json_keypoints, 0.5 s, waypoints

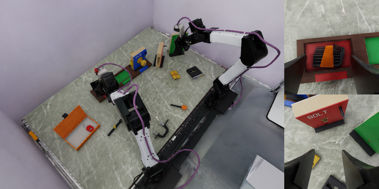R 356 -332 137, 74 22 -64, 22 -97 -7, 57. L 538 132 53, 85 -18 -50, -20 -98 1, 90. Camera -47 446 939, 36 -41 -84, -75 -67 0
{"right": {"points": [267.5, -358.6, 213.9, 347.3, -295.1, 140.0, 364.5, -369.6, 134.3]}, "left": {"points": [435.9, 153.6, 113.2, 526.7, 78.5, 54.0, 548.4, 186.1, 52.4]}}

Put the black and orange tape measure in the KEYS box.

{"right": {"points": [267.1, -359.4, 213.3, 346.6, -295.1, 139.7, 364.6, -369.3, 134.1]}, "left": {"points": [447.1, 151.3, 97.0, 536.9, 75.9, 36.3, 558.5, 183.9, 34.2]}}
